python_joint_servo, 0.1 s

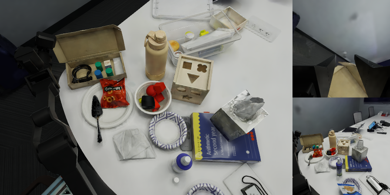R joints 70 143 109 25 12 -54, 272 648 185, 53 84 -15, 54 -19 82, 39. Camera 156 3 761, 32 29 -90, 66 -75 0
arm.servo_j([1.226, 2.502, 1.910, 0.435, 0.213, -0.938])
arm.gripper.move(0.039)

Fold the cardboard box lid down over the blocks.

arm.servo_j([1.217, 2.468, 1.979, 0.239, 0.187, -1.101])
